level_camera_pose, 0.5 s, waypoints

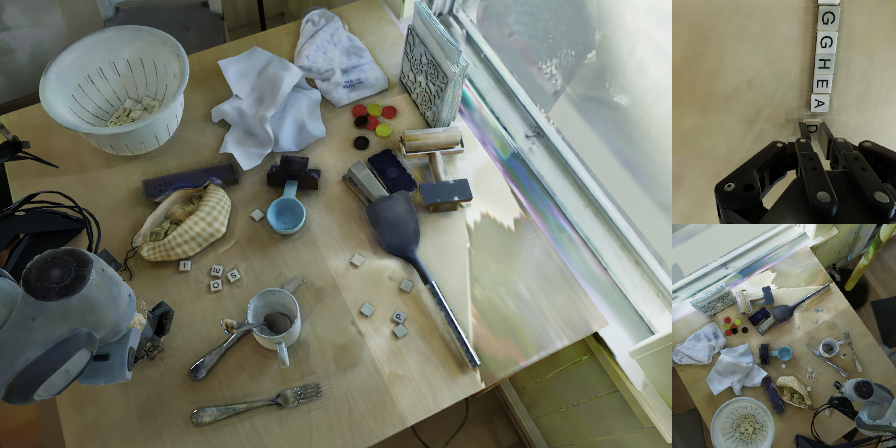R -296 875 209, 0 100 0, 64 0 77, 17. Camera 897, 1 89 45, 100 -1 0
R426719302500600500564500577017

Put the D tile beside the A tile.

R427720304500600500564500577006
